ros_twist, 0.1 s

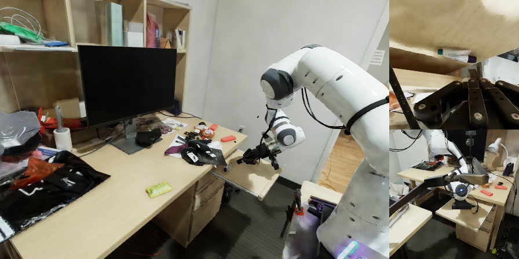R 446 -369 -9, 69 36 -63, -47 88 -2, 0. Camera 178 585 590, 47 -78 -42, -83 -55 10

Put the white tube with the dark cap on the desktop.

twist: {linear: {x: 0.060, y: 0.026, z: -0.046}, angular: {x: -0.01, y: 0.03, z: -0.02}}
gripper: {position: 0.000}
